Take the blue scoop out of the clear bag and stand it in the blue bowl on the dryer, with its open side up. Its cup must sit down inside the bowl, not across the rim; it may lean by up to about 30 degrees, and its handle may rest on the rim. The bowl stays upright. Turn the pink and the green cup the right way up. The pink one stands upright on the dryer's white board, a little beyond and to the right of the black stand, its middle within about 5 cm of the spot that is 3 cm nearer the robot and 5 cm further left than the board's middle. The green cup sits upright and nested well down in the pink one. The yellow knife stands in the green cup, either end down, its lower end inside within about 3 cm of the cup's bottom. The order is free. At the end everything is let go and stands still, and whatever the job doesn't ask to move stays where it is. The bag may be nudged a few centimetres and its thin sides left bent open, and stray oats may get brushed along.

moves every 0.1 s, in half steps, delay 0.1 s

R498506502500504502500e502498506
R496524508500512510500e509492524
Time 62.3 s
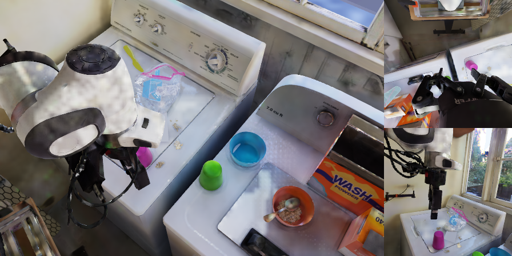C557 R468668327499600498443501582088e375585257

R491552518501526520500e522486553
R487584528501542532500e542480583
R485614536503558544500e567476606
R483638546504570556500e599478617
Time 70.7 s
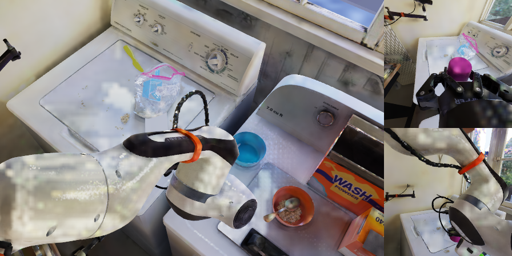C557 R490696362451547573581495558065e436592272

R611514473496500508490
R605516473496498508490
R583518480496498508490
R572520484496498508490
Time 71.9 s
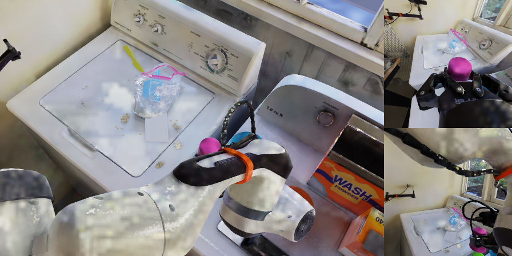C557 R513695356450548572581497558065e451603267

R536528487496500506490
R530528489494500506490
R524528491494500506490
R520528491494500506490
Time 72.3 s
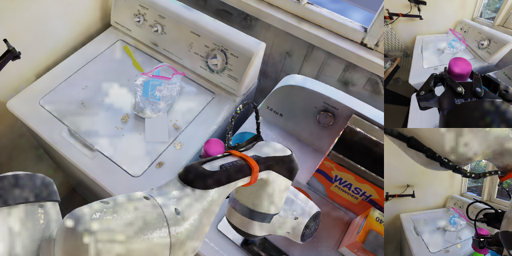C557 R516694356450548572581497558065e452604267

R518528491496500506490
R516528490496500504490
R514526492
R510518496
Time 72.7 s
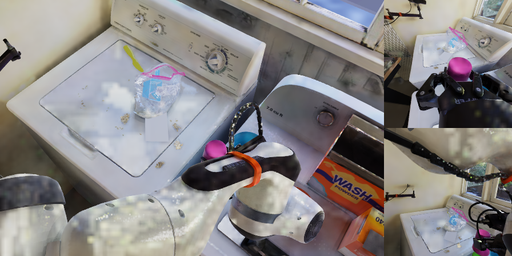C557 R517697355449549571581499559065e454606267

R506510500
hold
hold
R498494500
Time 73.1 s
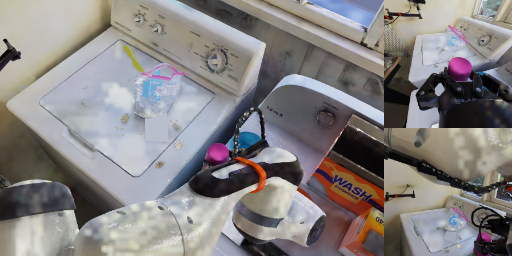C557 R518699355449548571581500558065e456608266

R496494500
R496496498
R496498498
R496498498
R496498498
R496498498
R496498498
R496498498
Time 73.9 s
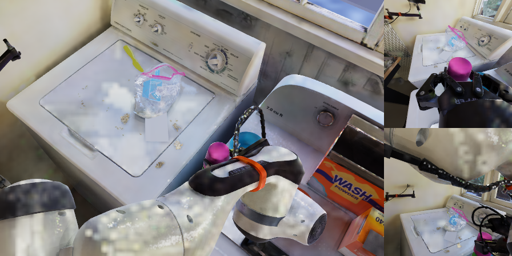C557 R518698355449548571581500558065e456608266

R494500498
R494502498
R494502498
R496502498
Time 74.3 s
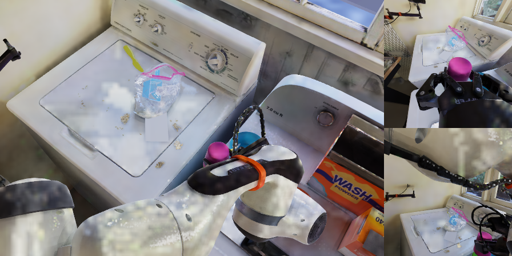C557 R518698355449548571581500559065e455607267

hold
hold
hold
hold
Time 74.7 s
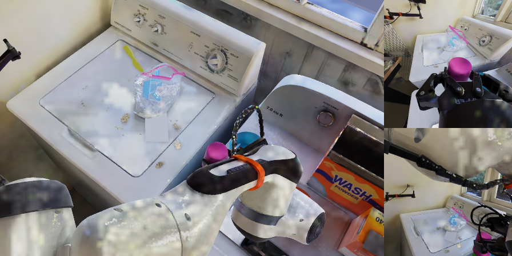C557 R517698355448548571581500559065e455607267

hold
hold
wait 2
R500530504
R498560504
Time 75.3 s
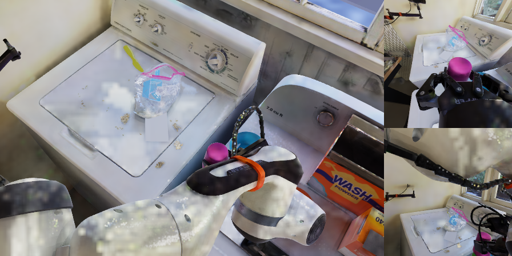C557 R517698354449548571581501558065e455608266

R496588504
R500576504
R502586506504498500490
R504594506
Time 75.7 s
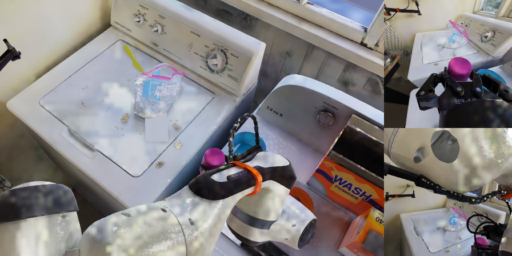C557 R516707354449548571582501558065e457610266

R504596508
R504584510
R506568510
R508556508
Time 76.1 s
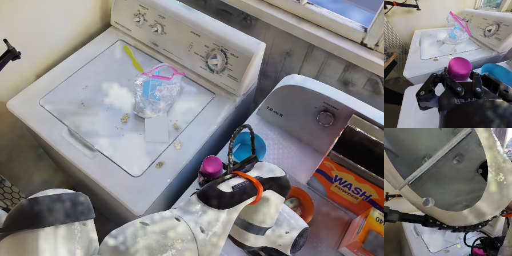C557 R515718354449547572582502558065e461614265

R512548508
R512546508
R512546508
R512546508
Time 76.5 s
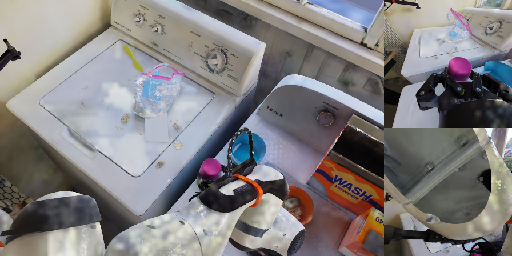C557 R514720354449547572582501558065e462616265

R512546508
R512546508
R512544508
R512544508
R512544508
R512544508
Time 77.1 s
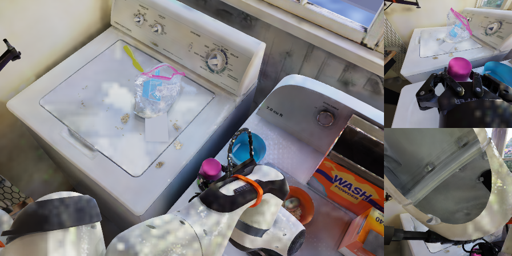C557 R515720354449547572581500558065e462616265

R512544506
R510524506
R510506504
R510484504
R510462504
R510462504
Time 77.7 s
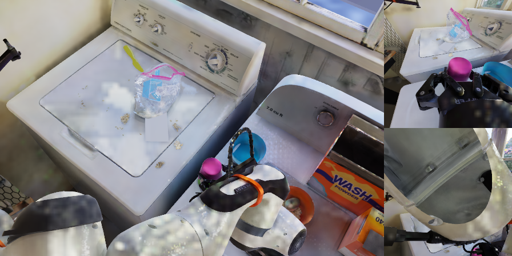C557 R515720354449547572581500558065e462616265

R504464504
R500472504
R496478504
R494482504
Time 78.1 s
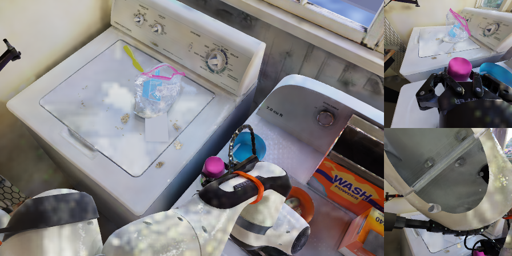C557 R517718354450549572581498558065e461615266

R494482504
R498484504
R500486504
R502492502
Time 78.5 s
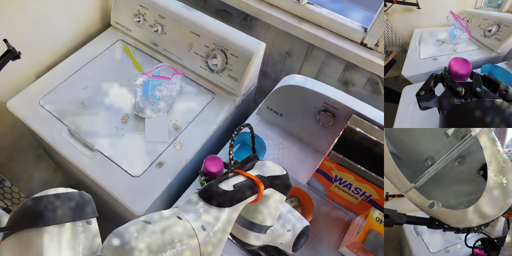C557 R516716355448548571581500559065e461615266

R502496502
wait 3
R500500494490500490490
R500500488477500481490
R499500482463500471490
